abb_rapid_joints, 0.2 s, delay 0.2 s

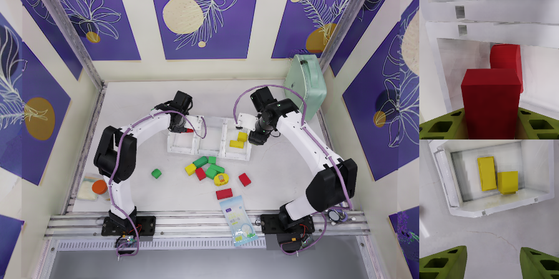R joints 22 86 80 -66 1 -51, 305 -190 178, 28 10 -96, 92 -32 23, 41. L joints -28 110 82 -34 -9 73, 426 109 86, 47 -6 -88, -87 12 -48, 31. Camera -164 -11 946, 50 0 -86, -1 -100 -1
T_ROB_R: MoveAbsJ [22.0,86.1,79.6,-65.9,0.7,-50.6], vmax, fine, tool0;
T_ROB_R: g_MoveTo 40.6;
T_ROB_L: MoveAbsJ [-28.5,110.4,82.3,-34.4,-9.4,72.6], vmax, fine, tool0;
T_ROB_L: g_MoveTo 30.9;

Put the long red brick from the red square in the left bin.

T_ROB_R: g_MoveTo 40.4;
T_ROB_L: MoveAbsJ [-28.4,112.9,80.9,-31.3,-8.7,72.9], vmax, fine, tool0;
T_ROB_L: g_MoveTo 45.9;
